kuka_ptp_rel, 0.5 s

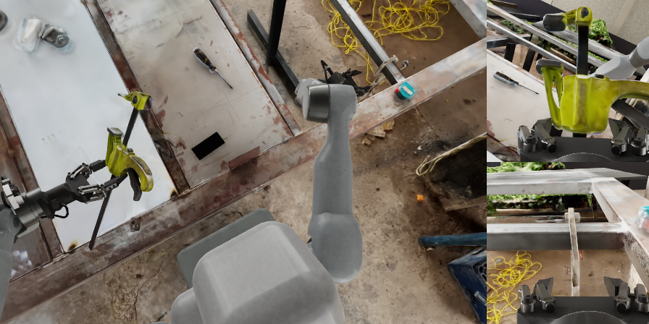R joints 40 58 -159 67 -150 41 35, 451 -770 -38, -1 -91 -42, -100 1 0, 69. L joints 86 33 -45 -101 -109 12 58, 438 139 288, 14 -94 -33, -88 -27 40, 79. Camera 87 -35 1103, 25 -14 -96, -48 -88 0

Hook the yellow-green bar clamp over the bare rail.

R: GRIP(69.6)
L: PTP_REL {A1 0.12, A2 -0.07, A3 -0.20, A4 0.10, A5 0.16, A6 0.16, A7 0.12}
L: GRIP(39.9)
